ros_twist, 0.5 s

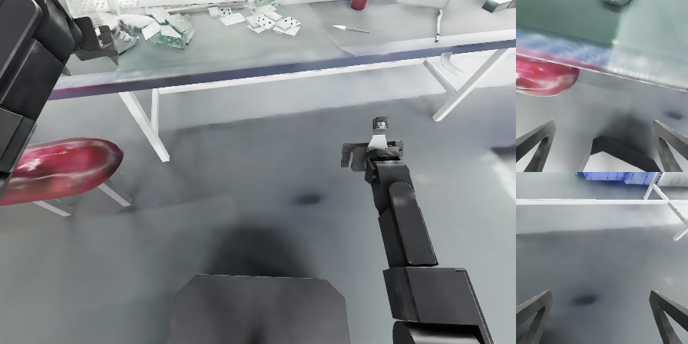R 607 -269 -82, 83 -10 -55, -2 -99 15, 99. L 667 409 103, 36 17 -92, 42 -91 0, 99. Base. Camera 216 26 437, 50 0 -87, 3 -100 2

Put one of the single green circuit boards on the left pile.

right_twist: {linear: {x: 0.000, y: 0.000, z: 0.000}, angular: {x: 0.00, y: 0.00, z: 0.00}}
right_gripper: {position: 0.099}
left_twist: {linear: {x: 0.000, y: 0.000, z: 0.000}, angular: {x: 0.00, y: 0.00, z: 0.00}}
left_gripper: {position: 0.099}
cmd_vel: {linear: {x: 0.050, y: 0.000}, angular: {z: -0.057}}
